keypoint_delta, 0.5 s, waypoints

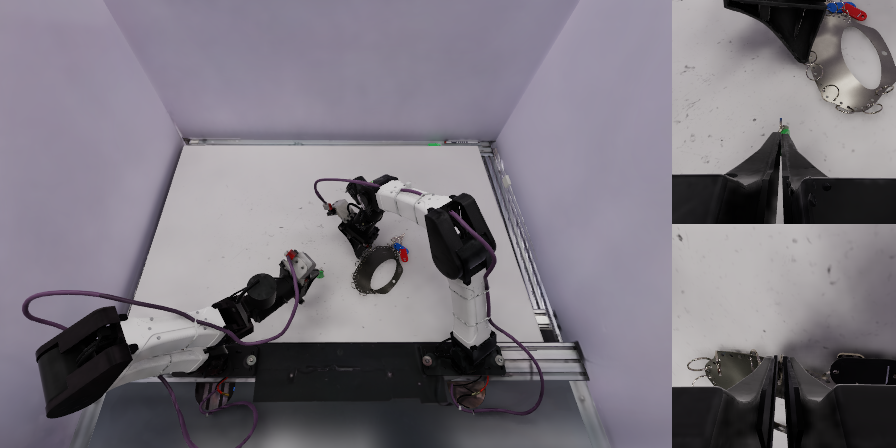R 69 828 402, -34 93 -16, 54 33 77, 4. L -51 751 309, 69 25 68, 70 1 -72, 4. Camera 854, 0 86 52, 100 0 0

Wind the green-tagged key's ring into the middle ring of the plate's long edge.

R476504507563503459559500452 L500500500497500503503500497
